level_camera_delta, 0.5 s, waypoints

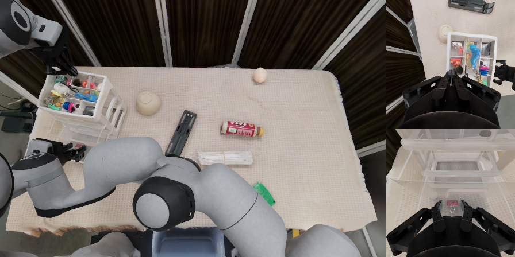R -474 812 236, 12 79 60, 98 -1 -20, 51. L -414 588 441, 13 99 1, -17 3 -98, 1. Camera 843, 0 93 37, 100 0 0

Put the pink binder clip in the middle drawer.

R502499499500500500501 L502529491497502499499
